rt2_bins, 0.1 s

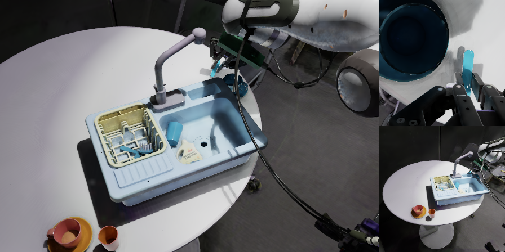R 784 -307 34, 40 18 -90, 82 37 44, 14. Camera 262 414 772, 43 -49 -76, -75 -66 0

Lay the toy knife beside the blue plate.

0 128 128 126 128 128 128 255
